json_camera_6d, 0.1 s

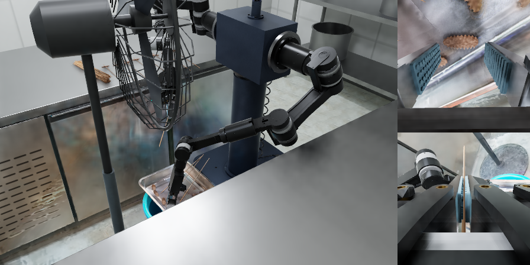R -124 -76 1494, 5 95 -31, -66 26 70, 1. L -134 324 1588, -25 82 52, 5 55 -84, 50. Camera 1522, 0 -83 -56
{"right": {"position": [-0.124, -0.076, 1.494], "rotation": [-0.750, -0.169, -0.640, -0.660, 0.261, 0.704], "gripper": 0.001}, "left": {"position": [-0.134, 0.324, 1.588], "rotation": [0.967, 0.185, 0.176, 0.048, 0.547, -0.836], "gripper": 0.050}}

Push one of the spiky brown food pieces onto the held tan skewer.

{"right": {"position": [-0.125, -0.076, 1.494], "rotation": [-0.749, -0.168, -0.640, -0.660, 0.261, 0.704], "gripper": 0.000}, "left": {"position": [-0.134, 0.327, 1.590], "rotation": [0.965, 0.190, 0.179, 0.048, 0.544, -0.838], "gripper": 0.052}}
